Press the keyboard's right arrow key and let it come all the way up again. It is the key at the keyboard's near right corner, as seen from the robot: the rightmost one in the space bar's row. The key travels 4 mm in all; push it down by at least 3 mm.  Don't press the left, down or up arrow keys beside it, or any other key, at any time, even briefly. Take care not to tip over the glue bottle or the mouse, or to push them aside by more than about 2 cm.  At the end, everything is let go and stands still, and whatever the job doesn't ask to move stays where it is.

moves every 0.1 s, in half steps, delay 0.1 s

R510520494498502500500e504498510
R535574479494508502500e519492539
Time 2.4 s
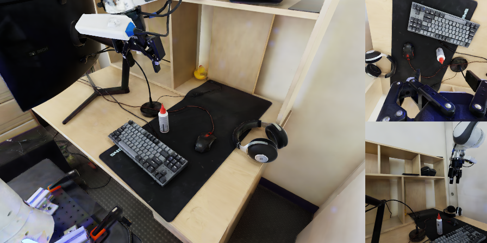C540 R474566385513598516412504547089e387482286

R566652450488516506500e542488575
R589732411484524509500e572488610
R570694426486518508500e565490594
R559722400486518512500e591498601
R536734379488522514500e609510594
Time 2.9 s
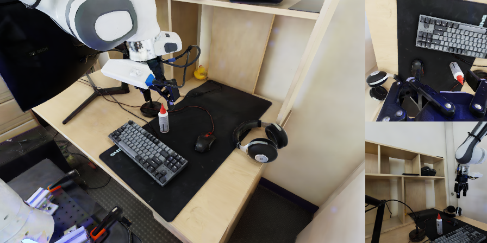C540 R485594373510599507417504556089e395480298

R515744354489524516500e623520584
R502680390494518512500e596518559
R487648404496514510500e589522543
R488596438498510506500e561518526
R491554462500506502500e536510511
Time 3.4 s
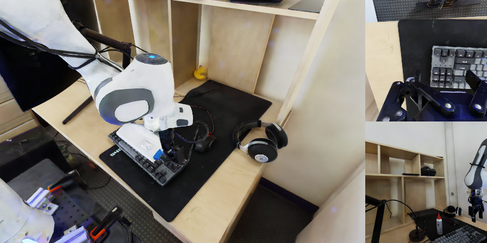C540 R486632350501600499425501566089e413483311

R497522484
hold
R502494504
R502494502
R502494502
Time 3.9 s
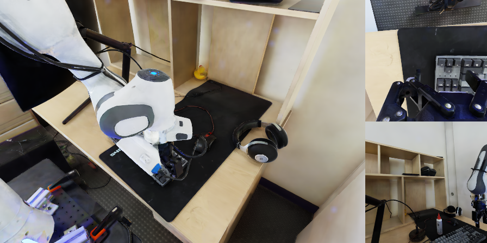C540 R485637347499600498427501568089e418484312

R500494500
R498496498
R498496498
R496496498
R496496500
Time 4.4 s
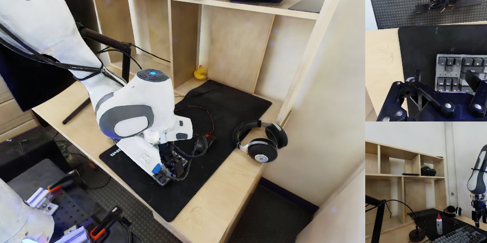C540 R486637347500600499427501568089e418484312

R496496500
hold
hold
hold
hold
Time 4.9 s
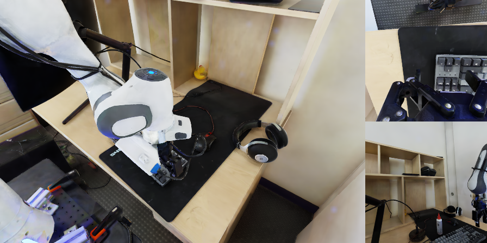C540 R485636347501600499427501568089e417484312

hold
R502508500500500502460
R502514500500500502460
R502518500500500502460
R502524500500500500460
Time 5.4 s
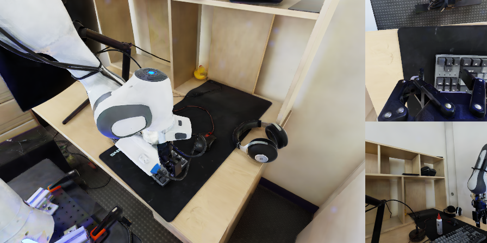C540 R485636347500600500427500568072e417484312

R504528500500500500460
R504530500500500500460
R506532500500500502460
R506532500500500502460
R508530500498500502468
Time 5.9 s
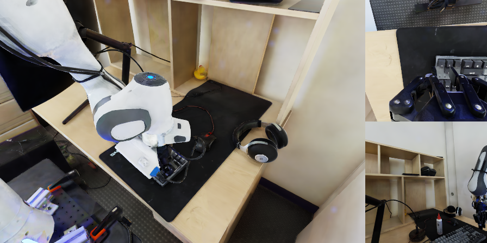C540 R485639347501600500427500568027e419485313

R508532502498500500477
R508532504498500500486
R510532504498500500495
R508532504
R510532504
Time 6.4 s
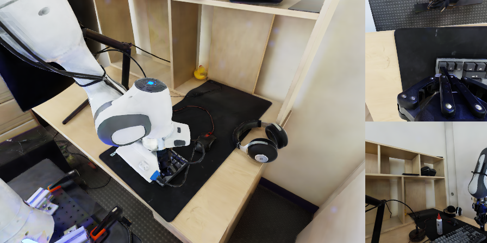C540 R484642346501600500427500568000e421486314

R510530504
R510532504
R510532504
R512534504
R512534506
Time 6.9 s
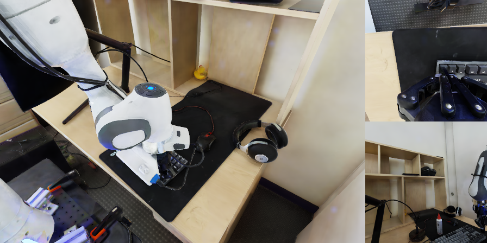C540 R484645346501600500427500568000e424487316

R512532506
R512532506
R512532506
R512532506
R512534506
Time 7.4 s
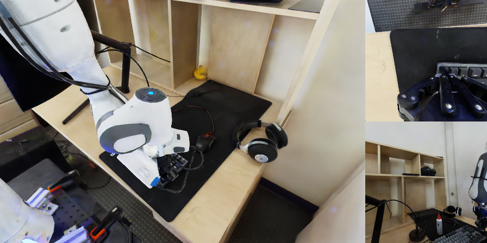C540 R484648346501600500427500568000e427489317

R512536506
R500500500500500500500
hold
hold
hold
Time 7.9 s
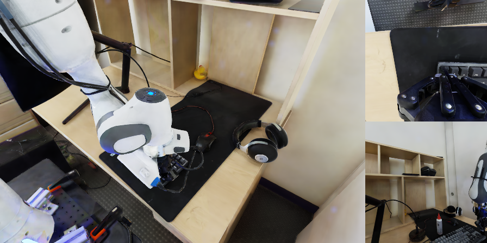C540 R484648346501600500427501568000e427489317

R500480500
R500460500
R498428498500500500540
R496400498500500502540
R494386496498500502540
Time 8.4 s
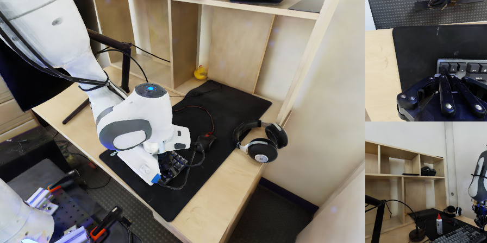C540 R485644347502600501427501568007e423487315

R492380494498500500540
R490398494498500500540
R488420492498500500540
R488452492498500502540
R490478492498500502540
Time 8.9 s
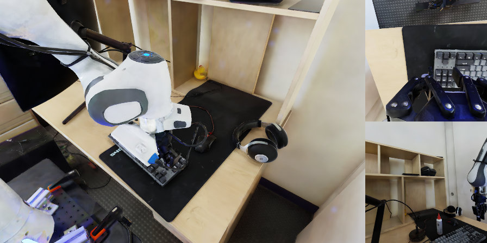C540 R486625347502600502426501568049e407481307

R492494492498500502535
R494500494496500504526
R496502494496500504518
R500500496498500502510
hold
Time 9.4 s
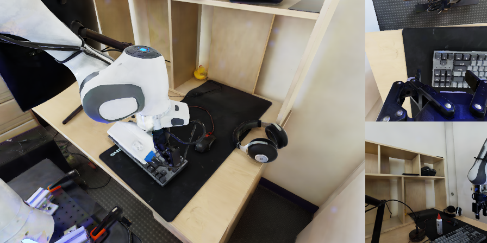C540 R484623346502600501426500568087e404481305

R504498498
R504498498
R504498500
R504498500
hold
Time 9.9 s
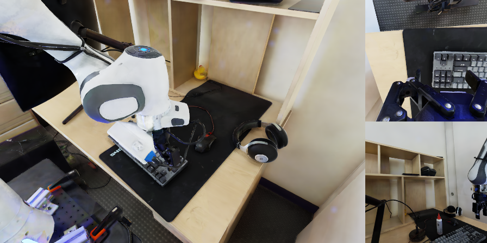C540 R484623346501600501426500568088e404481305

hold
hold
hold
hold
hold
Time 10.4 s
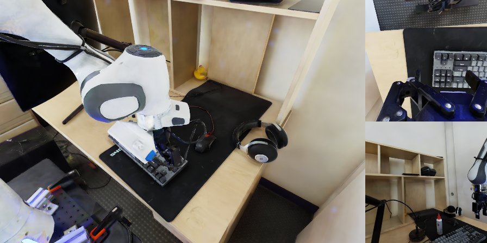C540 R484623346502600501426501567088e404481305

hold
hold
hold
hold
hold
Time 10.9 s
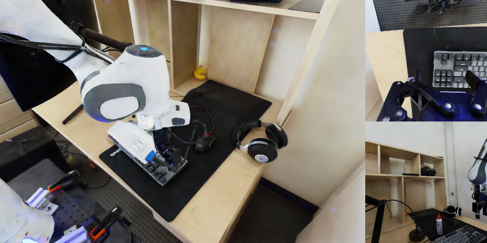C540 R484623346502600501426501568088e404481305

hold
hold
hold
hold
hold
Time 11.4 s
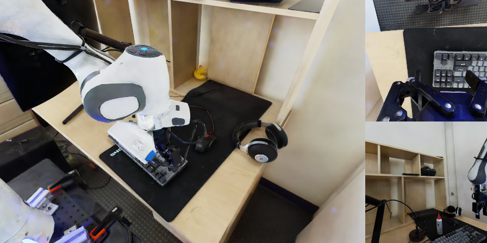C540 R485623346502600501427501568088e404481305

done
